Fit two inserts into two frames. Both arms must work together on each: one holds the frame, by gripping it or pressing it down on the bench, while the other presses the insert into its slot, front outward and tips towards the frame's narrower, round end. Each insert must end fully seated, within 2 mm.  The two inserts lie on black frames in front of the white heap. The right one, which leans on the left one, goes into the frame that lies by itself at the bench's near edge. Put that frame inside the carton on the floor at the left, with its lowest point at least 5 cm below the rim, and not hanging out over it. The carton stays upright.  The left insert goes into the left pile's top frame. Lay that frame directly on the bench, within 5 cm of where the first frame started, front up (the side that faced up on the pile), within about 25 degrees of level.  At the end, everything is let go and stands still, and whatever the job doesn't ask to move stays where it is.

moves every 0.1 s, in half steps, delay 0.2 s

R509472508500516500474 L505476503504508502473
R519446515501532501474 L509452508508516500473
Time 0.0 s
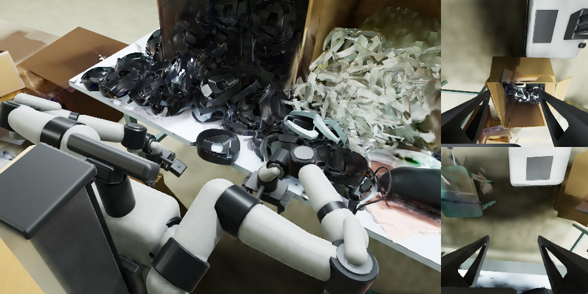C545 R529718403501600497413502549089e553653324 L446737446501600500454500411089e372649423

R530432519503538497486 L515436511513520499486
R534432518503538497500 L508438509511518501500e503444479
R530434516501540499500 L509440508510518502500e503442476
R532434517501540499500 L513434515514518501500
R529434517501538499500 L513436515514518501500
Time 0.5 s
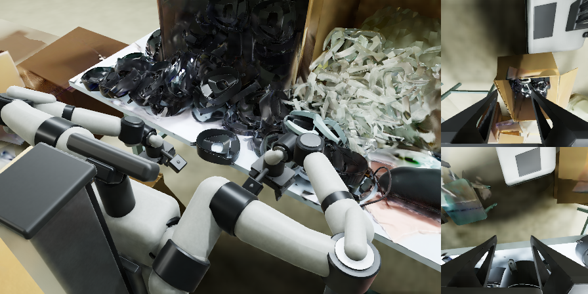C545 R532704407498600499429499570062e551644322 L448726446500600505442505419062e372641420

R529432517501538499500e485464498 L511440509511518501500
R530436519501538499500e487470501 L511440509511520501500e499456469
R530434524503538500500 L511436512511520501500e499452466
R531442531503538500500 L512436513511518501500
R532454530503538500500 L515440511511518501500
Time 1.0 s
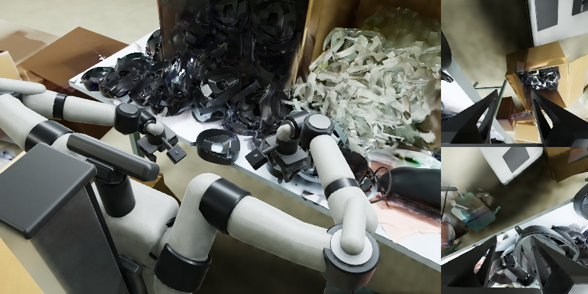C545 R539688412499600501457499590062e549637322 L451711448501599515429511430062e371632414

R529464533503538500469 L519448507511518501500
R533468534503538500469 L524452508513518502500
R529480530503530500483e497492524 L521468505511514501470e512474487
R524488524500524500500e493484519 L518480502508512500470e514474485
R523484523503520497500 L515486502507512499483
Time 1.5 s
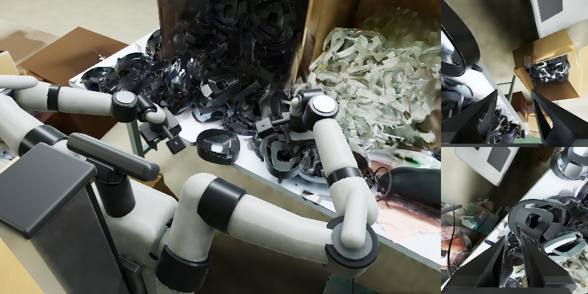C545 R547677420498600503488497599029e550638327 L455699450503597523420516443055e372626410

R521480524506518497500 L517486504507512499500
R523490520501520499500 L514490501507510499500
R526496520500520500500 L515490502507510499500
R523496520500520500500 L517492501507512499500e513482491
R523496520501520499500e493484519 L518492500506512500500e516480491
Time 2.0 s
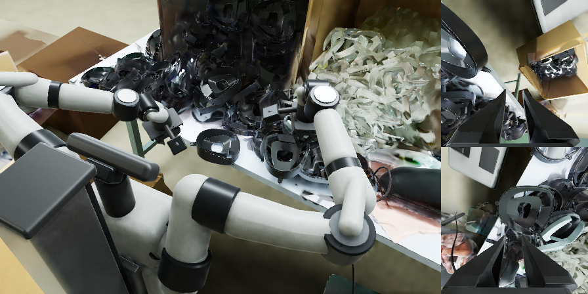C545 R551674426498600505505495600030e550637332 L458696450504596528415518450030e374623409

R523498520500520497500e490484519 L518488502507510499500
R525492526503520497500 L521488503506510497500
R524492527503518497500 L518492500504510499500
R524498524501520499500 L518492502507510499500
R518500514500514500500e489480515 L515492505507508499500e513484494
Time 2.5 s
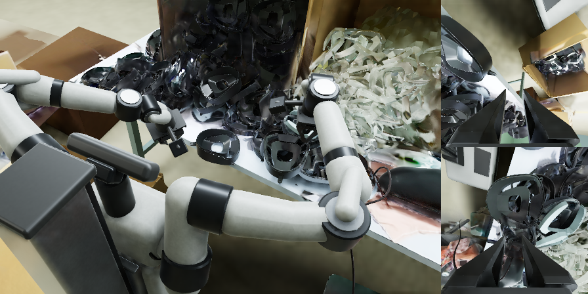C545 R556674431499600505521495598030e548635337 L461696450506595530411519458031e376620408

R518500514500514500500e484474515 L515494502507510499500e515482492
R519494521504516499500 L517494498506510500500
R520492528504518499500 L521494500504510499500
R523498525501518499500 L520496501504510499500
R519500515501514499500e488484519 L515496502504508499500
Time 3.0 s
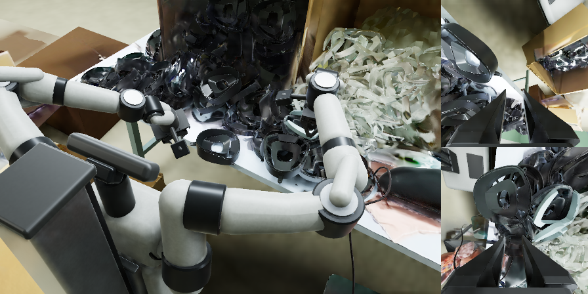C545 R560674436499600506534495594030e547632342 L464694450508594534408520465031e378618408

R518500514501514499500e483478517 L514496501506508500500
R520494520503518500500 L517496501507510499500e514486495
R521494527503520500500 L520494501507512499500e516484494
R521500524501518499500 L520492501506510500500
R516500515501512499500e485484522 L516494499504508499500
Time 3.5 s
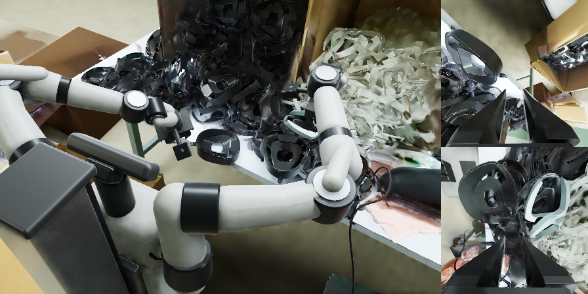C545 R565674441500600507547494588030e544630348 L467694450510592538406521473031e380617408

R516498512500514500500e482480522 L516496499503508497500
R517494517501514499500 L517494501504508499500
R514496522501514499500 L517496501504508499500
R517498517501514499500 L514496501504508499500
R518500511501512499500e483488520 L513496502504508499500e512488495
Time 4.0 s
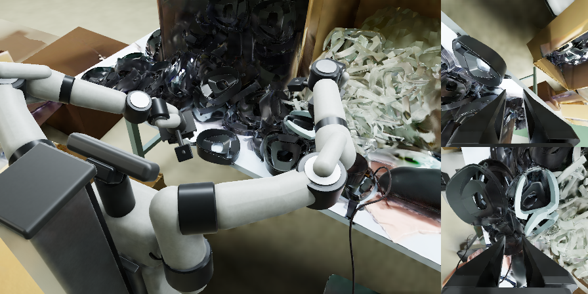C545 R568674445500600508557494582030e542629354 L470694449511591539405521478031e383616409

R518500508500512500500e482484519 L513496502504506499500e513488494
R511498509501508499500 L510496499503504500500
R505498512501506499500 L510496496501506499500
R509498510501508499500 L508498500
R512500508500510500500 L508498500503504500500
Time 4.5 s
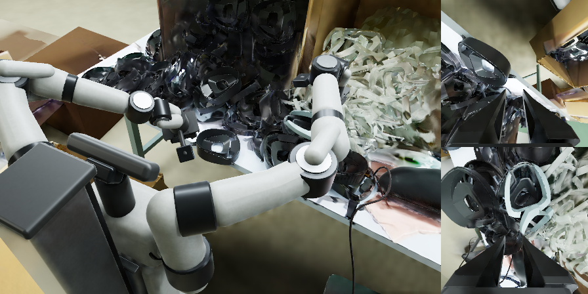C545 R571674448501600508564493577030e539627360 L473693450513590541404522484031e385614408

R515500505500508500500e485490516 L508498500
R514502504500508500500e482488516 L508498500504504499500
R508498506501506499500 L507496502504504499500
R505498509501506499500 L508496500501504499500
R508500509501506499500 L508496500501506499500e509490492
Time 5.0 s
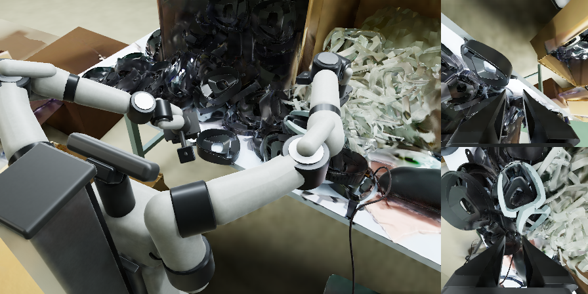C545 R573674450501600508568494573030e536626363 L474693450514590542403521486031e385614409

R514500506501508499500 L508498500503506497500e509490492
R515502505500508497500e485494516 L507496499
R514502504499508499500e482492519 L509498498501504499500
R508500506500506500500 L509498498
R505498509501506499500 L510498499503504500500
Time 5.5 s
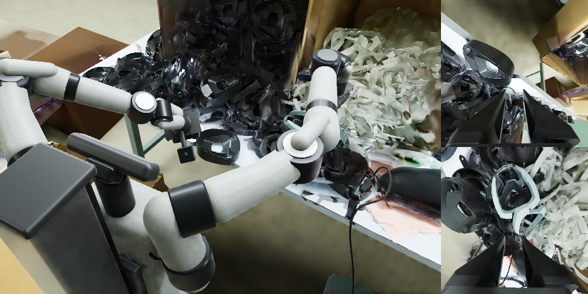C545 R575673452502600508572493569030e534626367 L475693450515589543403522489031e386613408

R507500505 L507498499
R507500499 L504496502
R510500496 L503496503
R510500496 L503496503
R510500496 L503496503
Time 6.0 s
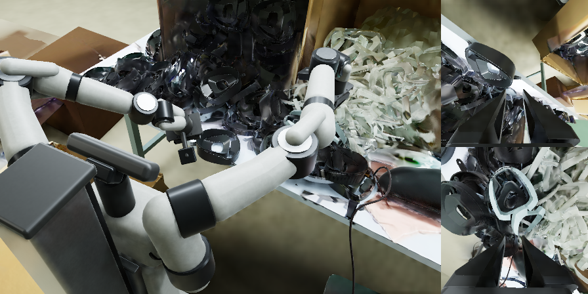C545 R574673454501600509573493568030e532625369 L476693449516589543403522491031e387613408

R510500496 L503498503
R506500497
R506500497
hold
hold
hold
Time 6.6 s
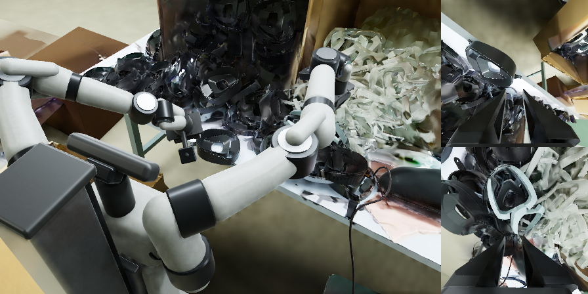C545 R575673453502600509574493567030e532626369 L476693450516588544403522491031e388613408

R501512501500500503500 L504510504
R503524500497500505500 L507518510
R504532499494498505500 L507526510
R499534501494496505500 L505526512
R494528503495496507500 L505522512
R496522501497498505500 L504516510
R496522498e489500512 L502516509
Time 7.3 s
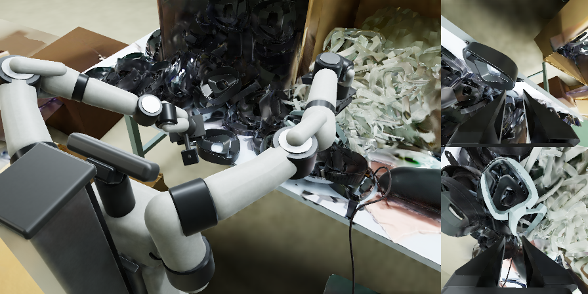C545 R577678454500600507574495567030e532628371 L478697452517588544403522492031e390614411

R496520498e488498511 L502514509
R493516504497496503500 L501514507
R491508508 L501514507497498500500
R493512504 L501512507
R496514501 L501510507
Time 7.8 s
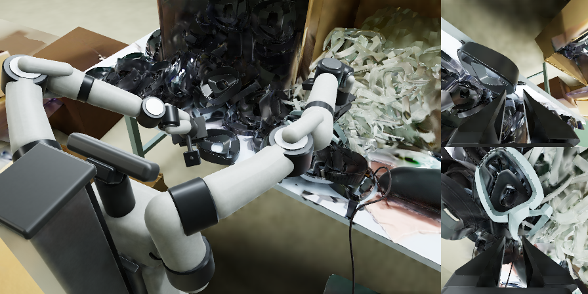C545 R578683453498600505574498567030e531629373 L479700454516588544403522492031e392615414

R497516500 L503510503
R497514500498498504500 L501510504
R496514501 L501510504
R496514501 L501510504
R494514500 L500510506
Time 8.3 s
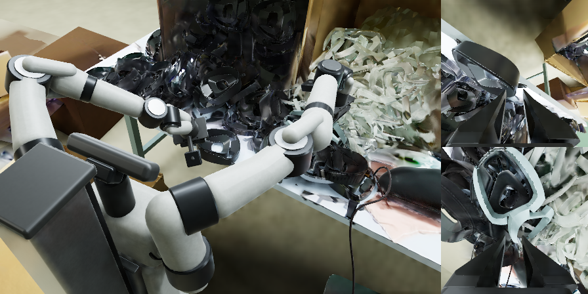C545 R577685454497600505574499567030e531629374 L480702455516589543403522492031e393616415

R494514500e491498505 L498510504
R496512501e490498507 L500510506
R493510504 L500510506
R493506507 L500510506
R493510504 L498510507
